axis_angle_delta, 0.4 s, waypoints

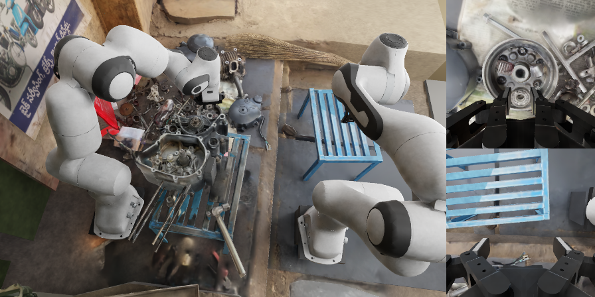R 333 -391 318, 0 1 -100, -100 -1 0, 85. L 441 99 86, 1 1 -100, -23 97 0, 26. Camera -282 -17 1219, 42 3 -91, 11 -99 2

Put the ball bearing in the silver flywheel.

left position: -0.2 0.0 -1.8; rotation: -0.80 0.59 0.06 0.4; gripper: 0.0
